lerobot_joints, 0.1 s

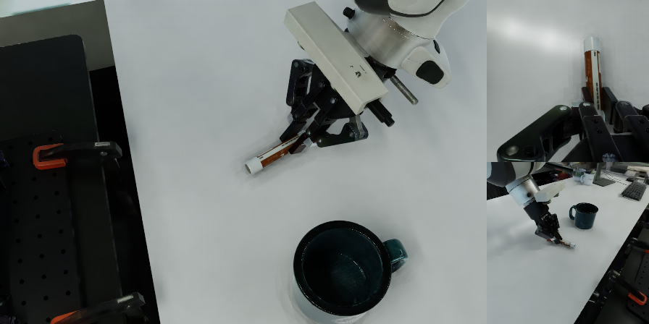R joints 20 42 -11 -109 3 115 -12, 449 55 20, -55 -18 -81, -32 95 0, 16. Camera 296 -297 763, 10 41 -91, 97 -24 0
{"j1.pos": 20.0, "j2.pos": 41.8, "j3.pos": -11.4, "j4.pos": -108.9, "j5.pos": 2.7, "j6.pos": 115.1, "j7.pos": -11.7, "grip.pos": 19}

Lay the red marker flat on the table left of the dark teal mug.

{"j1.pos": 20.4, "j2.pos": 41.4, "j3.pos": -11.5, "j4.pos": -109.6, "j5.pos": 2.3, "j6.pos": 115.8, "j7.pos": -11.5, "grip.pos": 64}
